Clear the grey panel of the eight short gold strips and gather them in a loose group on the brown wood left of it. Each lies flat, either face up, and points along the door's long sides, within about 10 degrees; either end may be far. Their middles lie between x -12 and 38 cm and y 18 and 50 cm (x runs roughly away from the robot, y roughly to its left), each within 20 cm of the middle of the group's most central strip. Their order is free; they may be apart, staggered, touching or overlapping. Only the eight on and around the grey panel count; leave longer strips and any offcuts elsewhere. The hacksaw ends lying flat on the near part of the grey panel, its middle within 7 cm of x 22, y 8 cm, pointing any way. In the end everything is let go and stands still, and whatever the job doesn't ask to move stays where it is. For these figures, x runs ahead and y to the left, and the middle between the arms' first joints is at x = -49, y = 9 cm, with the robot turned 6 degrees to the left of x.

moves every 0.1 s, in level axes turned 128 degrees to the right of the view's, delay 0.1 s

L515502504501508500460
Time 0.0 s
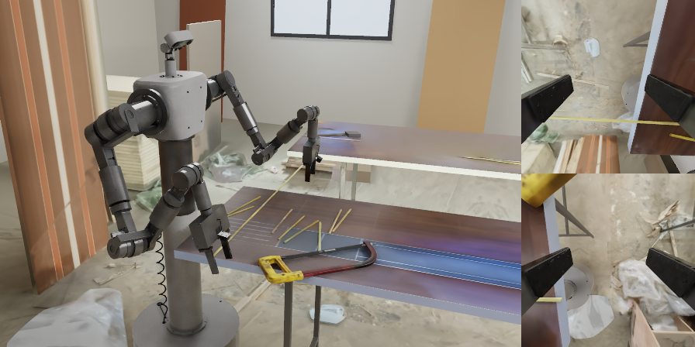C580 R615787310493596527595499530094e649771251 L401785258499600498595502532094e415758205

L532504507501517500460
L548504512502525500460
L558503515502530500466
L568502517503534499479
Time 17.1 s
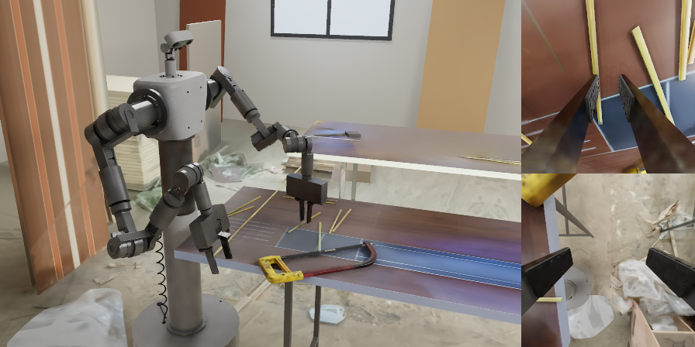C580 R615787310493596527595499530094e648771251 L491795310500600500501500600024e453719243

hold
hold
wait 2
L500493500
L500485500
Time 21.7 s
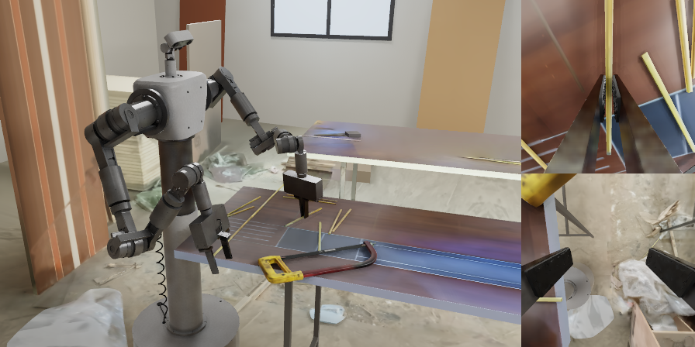C580 R615787310493596527595499530094e648771251 L483791304487599503512499599007e449727240

L455490473500535500493
L448496469500539501494e439529472
L446500468500541501494e441529465
L448508468500539500494
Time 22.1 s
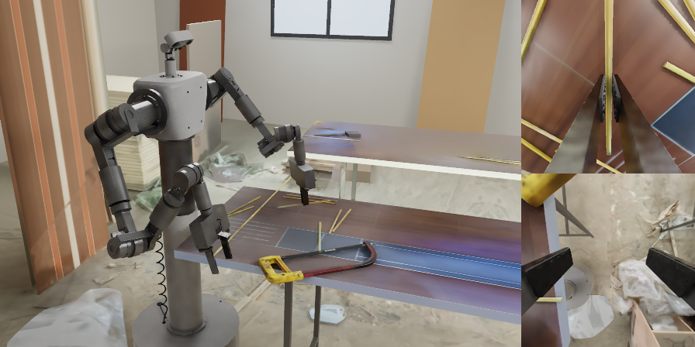C580 R615787310493596527595499530094e648771251 L462788291490599510568499573007e422736229

L450512470500537500494
L458517475500530500494e457517462
L467521480500523500494e473521464
L484520489500511500494
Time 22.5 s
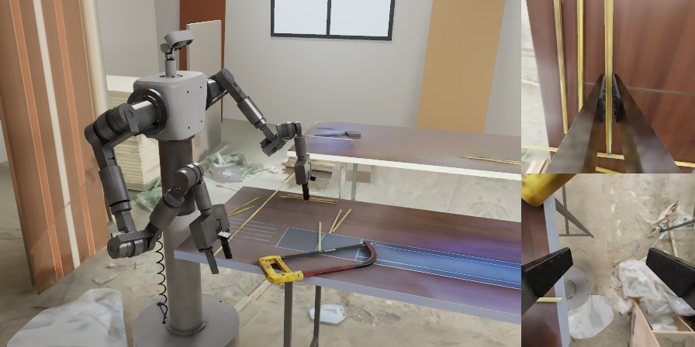C580 R615787310493596527595499530094e648771251 L445793281495599514593500538007e403742217

L496516497
L500508500
Le506507497
Le506506498
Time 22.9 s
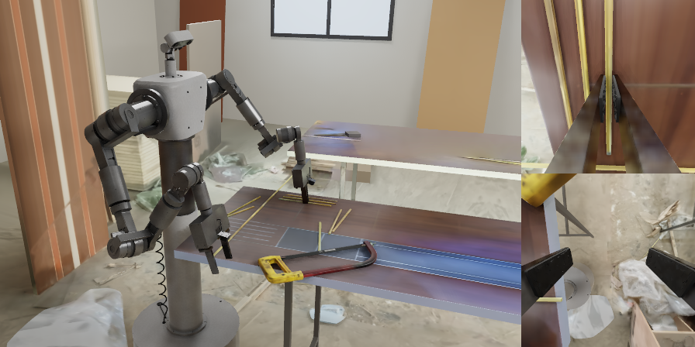C580 R615787310493596527595499530094e648771251 L442798279496599514595500532007e401746212

hold
hold
hold
L499492500500500500519
L500485500500500500519
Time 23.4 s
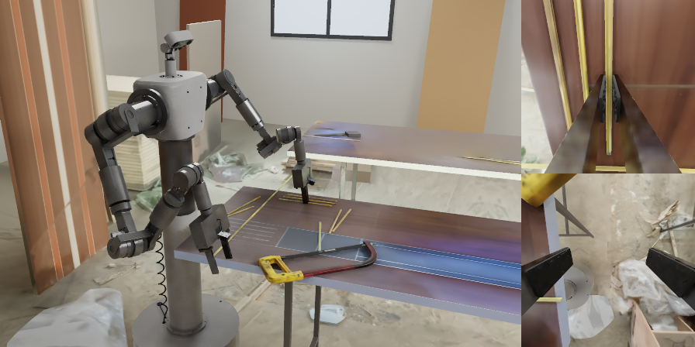C580 R615787310493596527595499530094e648771251 L442797279495599514595500532016e402746212

L503480509500508500509
L505478518501516500500e506489514
L507479528502524500500e506486517
L510483532502529500500
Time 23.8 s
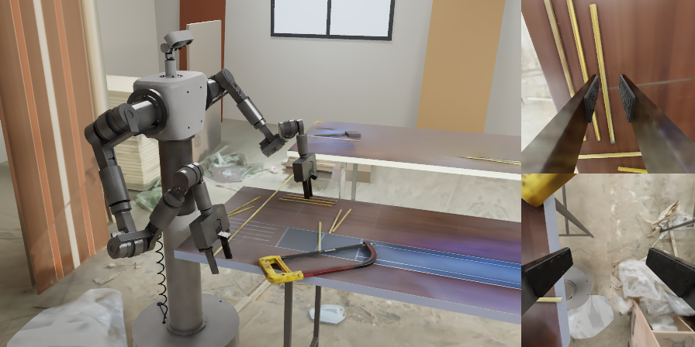C580 R615787310493596527595499530094e648771251 L444789286498599515600500509025e402741217

L510490538503533500500
L511496542503536499500
L512499544502538499500e512480521
L513498545502540499500e519479524
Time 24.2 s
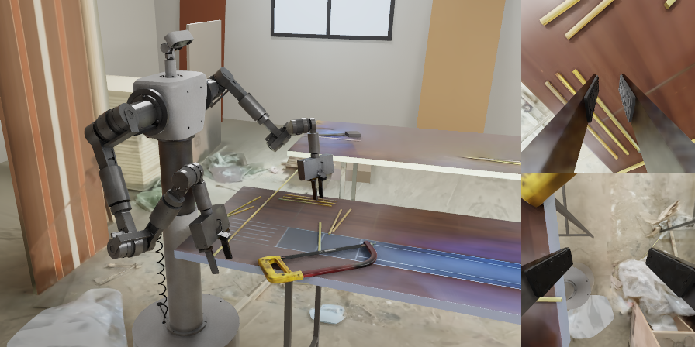C580 R615787310493596527595499530094e648771251 L448787303507598517590501456025e404730226

L514499544502538498500
L513497544502537497500
L512500539502534498500
L512503536501530498500
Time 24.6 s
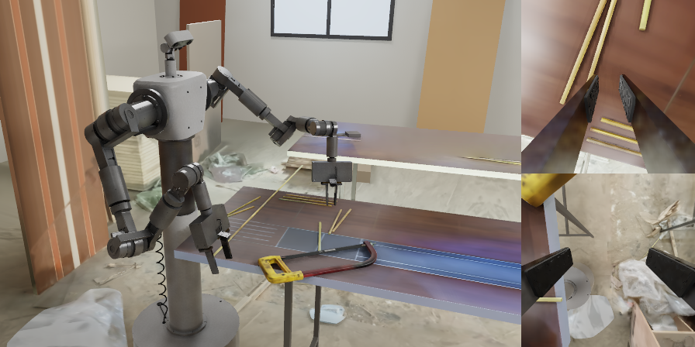C580 R615787310493596527595499530094e648771251 L452787321518598512552501414025e416717238

L511511529500524498500
L511514524501519498500
L507514512501510499500
L505512503
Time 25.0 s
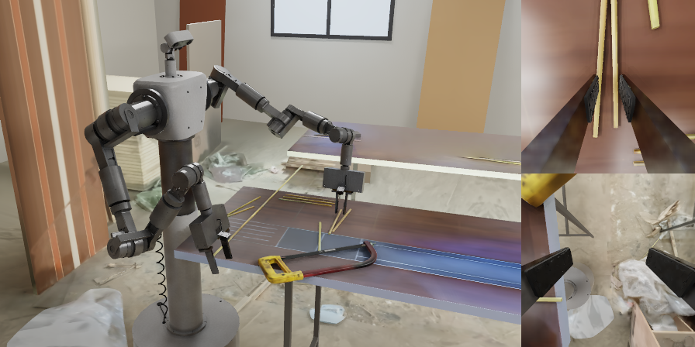C580 R615787310493596527595499530094e648771251 L456793330523597507525501403025e432703247

L502507500e512494502
L501502500
hold
hold
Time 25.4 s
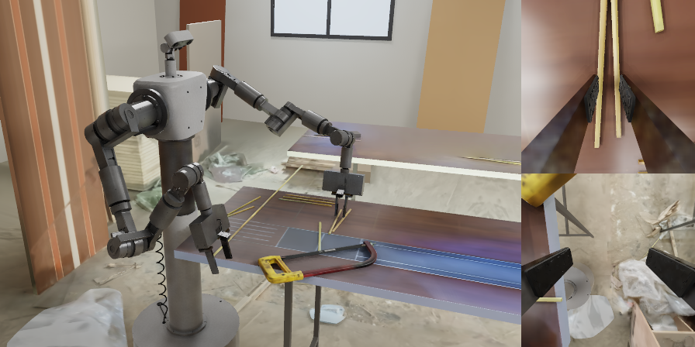C580 R615787310493596527595499530094e648771251 L455796330523597507526501403025e437699249

hold
hold
hold
L500501500499500500527
L500502500499500500527
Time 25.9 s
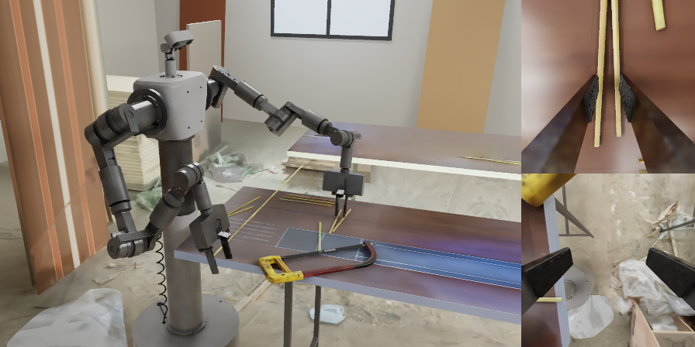C580 R615787310493596527595499530094e648771251 L456796330523597506526500403042e438699249

L500502500500500500510
L500503500
L500503500
L500503500
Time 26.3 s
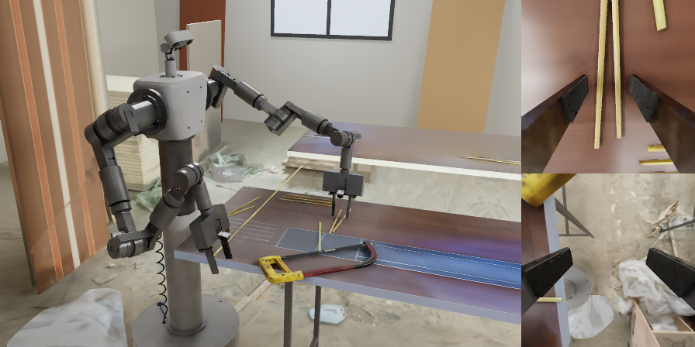C580 R615787310493596527595499530094e648771251 L456796330523597507526501403052e438699249

L500503500
L500503500
L500503500
L500503500
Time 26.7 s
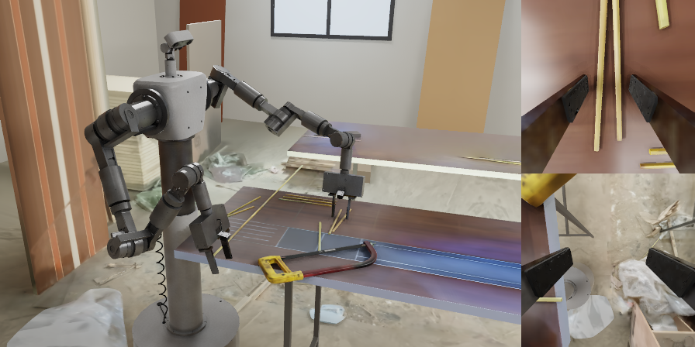C580 R615787310493596527595499530094e648771251 L456797330523597507526501403052e438699249

L500503500
L500503500
L500503500
L500503500
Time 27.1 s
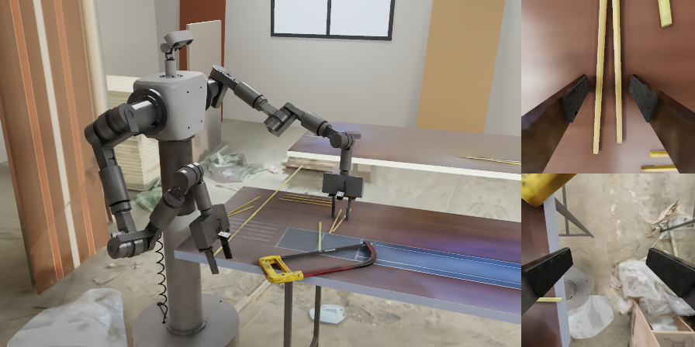C580 R615787310493596527595499530094e648771251 L456798330523597507526501403052e438700249

L500500500
L500500500
L500500500
L499499499
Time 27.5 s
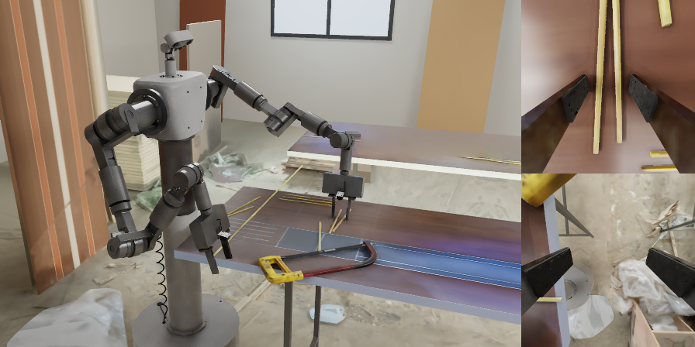C580 R615787310493596527595499530094e648771251 L456798330523597507526501403052e438700249

hold
L500500500500500500460
L500501500500500500460
L500501500500500500465
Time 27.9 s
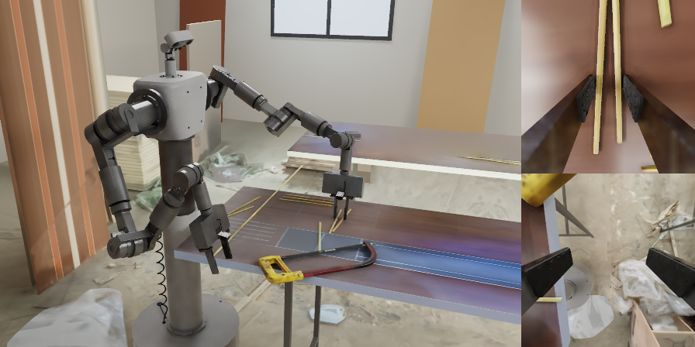C580 R615787310493596527595499530094e648771251 L456798330523597507526501403017e438700249

L500500500500500500483
L500500500500500500487
L500500500500500500487
L500500500500500500487
L500492500
L500485500
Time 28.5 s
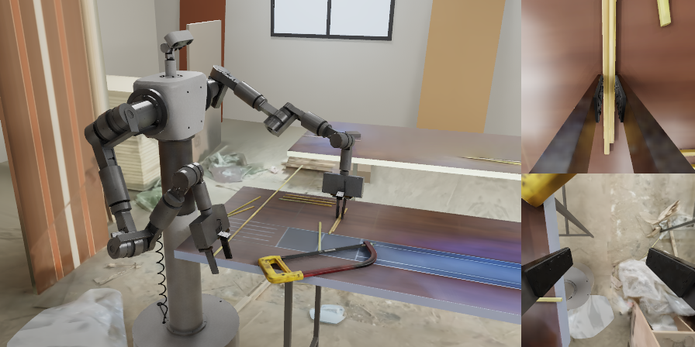C580 R615787310493596527595499530094e648771251 L456797330523597507526501403014e442696249

L499480491501492500490
L499477482501484500490e426567468
L503475469501473501490e390612449
L499482466503468502490e347665433
